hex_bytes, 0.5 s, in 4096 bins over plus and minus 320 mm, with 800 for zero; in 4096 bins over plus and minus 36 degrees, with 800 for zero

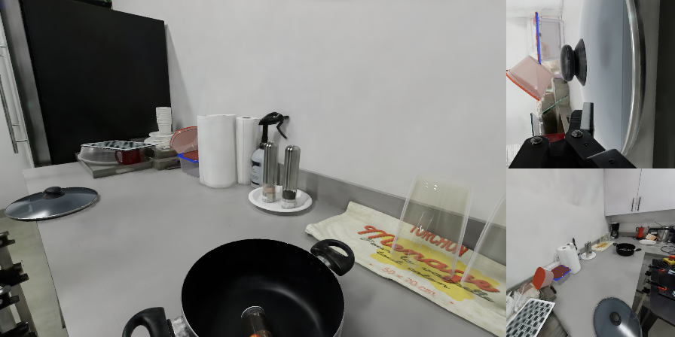R -783 371 672, 79 22 57, -18 98 -13, 70. Camera 391, 1 30 95, 100 -3 0

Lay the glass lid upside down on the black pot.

8027E18C389981680034A
